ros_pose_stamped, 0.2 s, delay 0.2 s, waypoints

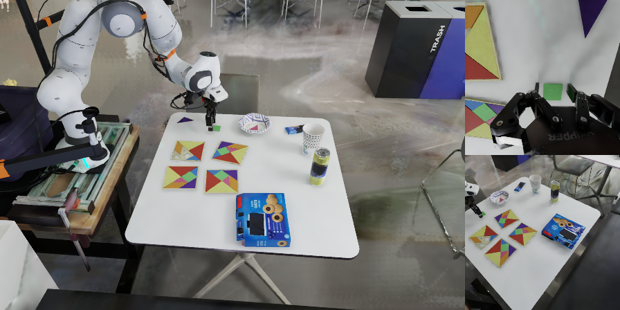R 453 270 17, 0 -1 -100, 5 100 -1, 61. Camera 650 -979 920, -6 76 -65, 100 8 0
pose: {position: {x: 0.4530, y: 0.2698, z: 0.0175}, orientation: {x: 0.024, y: 1.000, z: -0.007, w: 0.000}}
gripper: {position: 0.0611}

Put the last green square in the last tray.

pose: {position: {x: 0.4594, y: 0.2704, z: 0.0124}, orientation: {x: 0.020, y: 1.000, z: -0.002, w: -0.001}}
gripper: {position: 0.0615}
